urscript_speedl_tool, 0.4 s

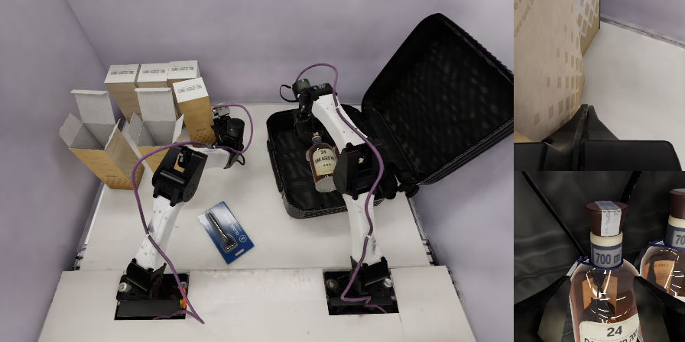R 219 736 609, 27 89 38, 94 -33 10, 59. L -150 797 694, -47 18 87, 88 0 47, 0. Camera 852, 1 85 52, 100 -1 0

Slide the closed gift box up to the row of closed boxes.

speedl(in_tool([-0.001, 0.000, 0.001, 0.00, 0.00, 0.00]), a=5) # right
rq_move(94) # right
speedl(in_tool([-0.006, -0.038, -0.014, -0.24, -0.02, 0.06]), a=5) # left
rq_move(255) # left
